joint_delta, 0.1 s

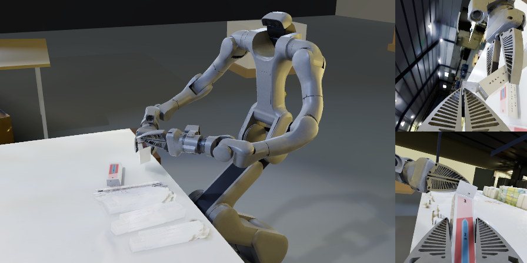R joints -77 -43 -24 -84 32 14 38, 349 -77 117, 58 81 -11, 81 -56 15, 54. L joints 65 27 19 -77 38 -47 -16, 376 -27 194, 51 -86 -3, -24 -11 -96, 1. Base. Camera 1161 1427 816, -55 -76 -34, -81 58 0

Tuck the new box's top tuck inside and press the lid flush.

R500500500500500500502490 L508493497506496499509499 B500500500
